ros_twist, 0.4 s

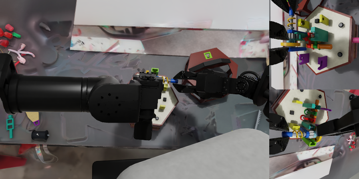R 412 -98 186, 37 59 -72, 92 -15 35, 14. L 418 1 207, 49 -8 -87, 15 99 0, 16. Camera 151 56 914, 31 -2 -95, -5 -100 0

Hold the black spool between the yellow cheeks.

right_twist: {linear: {x: 0.000, y: 0.001, z: 0.001}, angular: {x: 0.00, y: 0.00, z: 0.00}}
right_gripper: {position: 0.000}
left_twist: {linear: {x: -0.034, y: 0.048, z: 0.080}, angular: {x: -0.02, y: 0.02, z: 0.15}}
left_gripper: {position: 0.015}
